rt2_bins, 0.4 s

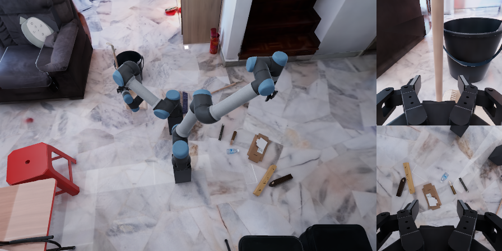R 521 -159 906, -5 -2 -100, -56 83 1, 60. L -470 622 290, -27 89 -36, 96 26 -8, 60. Camera -50 -978 1971, 8 53 -84, 99 -14 0

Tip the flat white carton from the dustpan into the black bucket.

0 128 128 128 128 128 128 74 129 128 128 128 128 128 76
